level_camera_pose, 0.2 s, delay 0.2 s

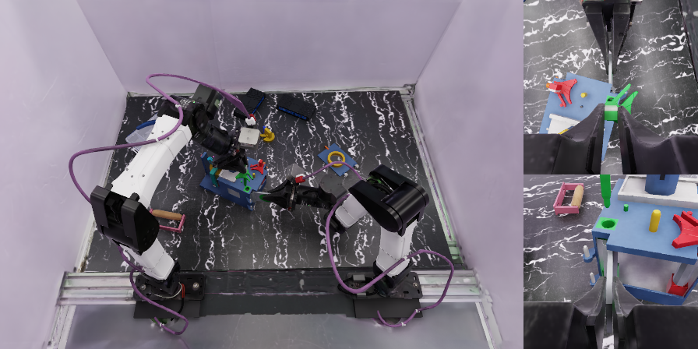R 3 862 425, -98 2 21, 21 4 98, 5. L -55 715 436, 75 64 -15, -20 0 -98, 11. Camera 962, -1 87 50, 100 1 0
R501715356402502521521504598005 L486679359575564485480500402011

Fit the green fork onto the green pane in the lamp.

R500723355402504521521511597000 L486679359575564485480500402000
